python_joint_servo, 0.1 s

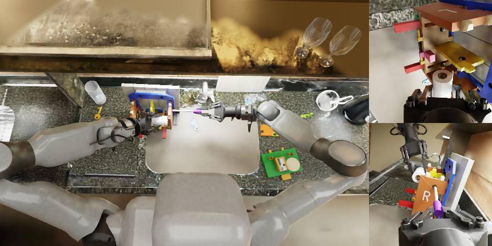R joints 41 30 -106 92 69 37 -42, 470 -71 182, 9 96 -26, 96 -2 27, 17. L joints 94 45 -46 -129 124 -6 -6, 421 91 194, 42 -51 -75, 87 -3 50, 38. Camera 50 -5 1217, 33 -1 -94, 1 -100 1
right.servo_j([0.720, 0.522, -1.854, 1.603, 1.208, 0.643, -0.736])
right.gripper.move(0.017)
left.servo_j([1.643, 0.779, -0.809, -2.253, 2.162, -0.109, -0.106])
left.gripper.move(0.038)

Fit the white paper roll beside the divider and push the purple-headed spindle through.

right.servo_j([0.720, 0.515, -1.852, 1.611, 1.203, 0.637, -0.734])
right.gripper.move(0.002)
left.servo_j([1.654, 0.785, -0.816, -2.239, 2.161, -0.103, -0.109])
left.gripper.move(0.023)
